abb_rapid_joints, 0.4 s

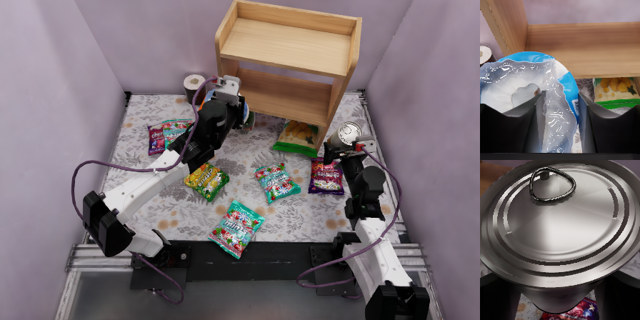R joints -3 39 17 27 -11 0, 310 -287 236, 99 14 9, 14 -99 2, 70. L joints -44 81 77 -4 -24 -5, 372 39 349, 93 -33 -14, -33 -94 2, 31. Camera -177 21 951, 51 1 -86, 0 -100 -2
T_ROB_R: MoveAbsJ [-2.9,39.4,17.5,27.0,-11.0,0.2], vmax, fine, tool0;
T_ROB_R: g_MoveTo 70.0;
T_ROB_L: MoveAbsJ [-44.2,81.3,76.8,-4.2,-24.1,-5.1], vmax, fine, tool0;
T_ROB_L: g_MoveTo 31.1;

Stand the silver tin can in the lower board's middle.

T_ROB_R: MoveAbsJ [13.5,44.4,21.5,20.3,7.2,1.3], vmax, fine, tool0;
T_ROB_R: g_MoveTo 29.9;
T_ROB_L: MoveAbsJ [-41.0,93.6,87.9,-1.0,-21.2,-2.6], vmax, fine, tool0;
T_ROB_L: g_MoveTo 0.0;
